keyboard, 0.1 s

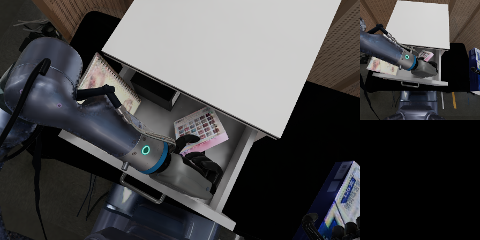R 247 445 -79, 1 97 25, -70 -17 69, 51, tips -9 95 121, -21 136 143, -21 85 84, -35 80 71, -51 87 61. L 38 488 71, 35 63 69, 44 54 -71, 17, tips -16 105 107, -6 122 135, 6 84 83, 22 84 71, 39 90 64. Camera 1050, 0 97 24, 100 0 0

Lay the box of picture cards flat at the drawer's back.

R> x19 L> d2 f4 w4 i3 e3 x17
